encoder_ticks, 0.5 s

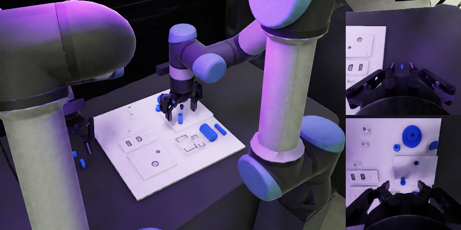R joints -187 -84 133 -139 -90 0, 414 -170 60, -1 0 -100, -13 -99 0, 85. L joints -202 -64 102 -101 -97 166, 474 168 57, -47 6 -88, 12 99 0, 43. Camera -272 427 835, 59 -48 -65, -63 -77 0
-84,1093,3562,468,1026,2046,85,-254,1319,3214,900,945,3941,43

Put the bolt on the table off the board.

-83,1094,3564,467,1026,2045,45,-254,1319,3214,900,945,3941,43
